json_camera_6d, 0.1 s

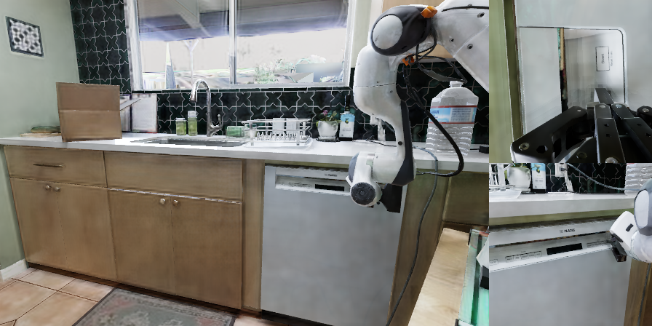R 543 119 1041, 54 8 84, -13 99 -1, 0. Camera 181, 1 -98 -21
{"arm": {"position": [0.543, 0.119, 1.041], "rotation": [0.834, 0.102, -0.543, -0.128, 0.992, -0.011], "gripper": 0.000}}

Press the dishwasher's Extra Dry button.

{"arm": {"position": [0.565, 0.121, 1.003], "rotation": [0.819, 0.128, -0.559, -0.171, 0.985, -0.026], "gripper": 0.000}}
